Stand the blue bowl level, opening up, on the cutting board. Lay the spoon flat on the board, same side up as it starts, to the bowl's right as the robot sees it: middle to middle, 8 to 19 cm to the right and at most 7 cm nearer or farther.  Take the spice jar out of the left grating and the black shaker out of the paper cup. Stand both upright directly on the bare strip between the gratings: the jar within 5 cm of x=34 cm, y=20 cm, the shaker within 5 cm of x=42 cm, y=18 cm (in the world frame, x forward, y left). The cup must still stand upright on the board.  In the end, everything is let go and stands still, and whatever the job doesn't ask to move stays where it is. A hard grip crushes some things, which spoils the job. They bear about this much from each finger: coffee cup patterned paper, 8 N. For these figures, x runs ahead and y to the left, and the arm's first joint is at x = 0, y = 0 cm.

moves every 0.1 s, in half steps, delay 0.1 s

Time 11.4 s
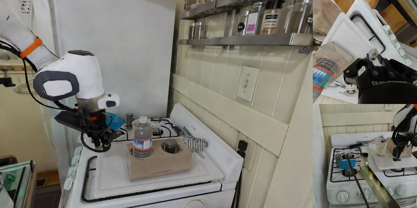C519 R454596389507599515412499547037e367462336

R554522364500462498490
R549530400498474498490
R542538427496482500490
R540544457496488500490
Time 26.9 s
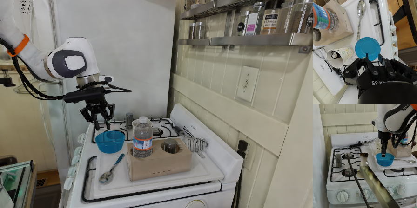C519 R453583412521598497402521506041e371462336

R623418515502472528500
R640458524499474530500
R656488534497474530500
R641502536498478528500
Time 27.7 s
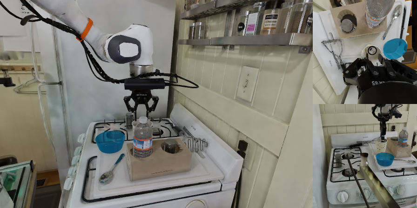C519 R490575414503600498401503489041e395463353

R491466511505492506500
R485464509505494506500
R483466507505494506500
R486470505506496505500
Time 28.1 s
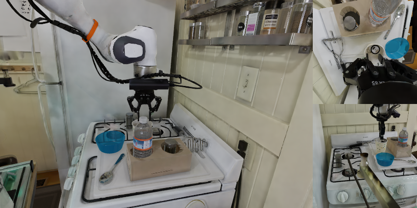C519 R492575416502600498401501487041e397464356

R488478501
R490488499
R492496497
R494504497
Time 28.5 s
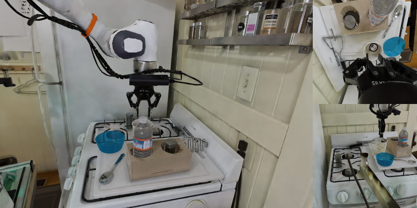C519 R491571417500600500401500486041e396463355

R496508498
R498508498
R500504500
hold
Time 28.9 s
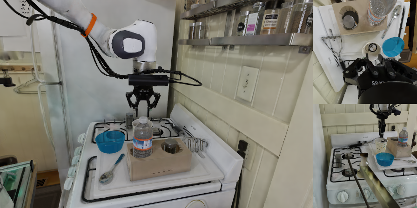C519 R490571416499600500401499486041e396463354

hold
hold
hold
hold
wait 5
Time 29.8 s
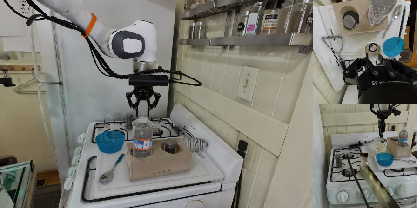C519 R490571416500600500401500486041e396463354

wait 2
R500508498498512500500
R502512498498522500500
R502522500498526500500
R504530500500526500500
R504540500498520500500
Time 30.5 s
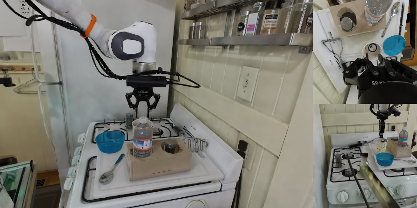C519 R490573416500600501400500494041e396463354

R506548501498512502500
R506554503498508502500
R508556503
R508548495
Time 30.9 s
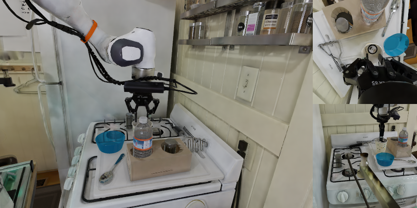C519 R489578416500600501400500499041e397463356

R509538489
R508524481
R508514477
R508508481
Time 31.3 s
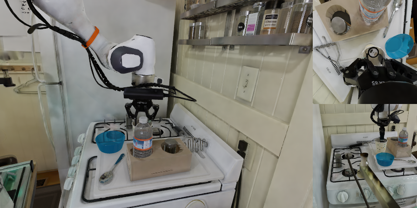C519 R489583415500600500400500500041e399464357

R507506487
R505502492
R504502496
R504502496
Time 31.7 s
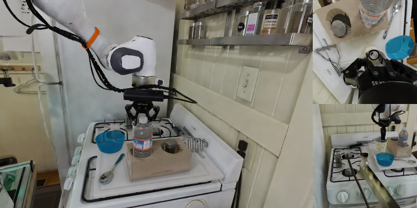C519 R490584413500600500400500502041e399464357

R504502496
R504502496
hold
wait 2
R500502502500498500460
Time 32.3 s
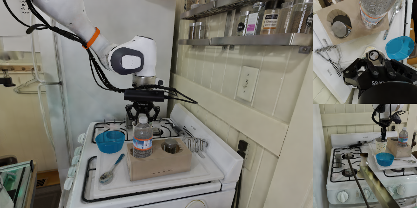C519 R490584412500600500400500501041e399464357

R500502502500500500460
R500502502500500500461
R500502502500500500461
R500502502500500500461
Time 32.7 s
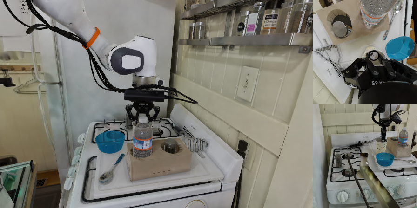C519 R490584412500600500400500501039e399464357

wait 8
R500478502
R500456504
R499420506
R498388504
R494364499
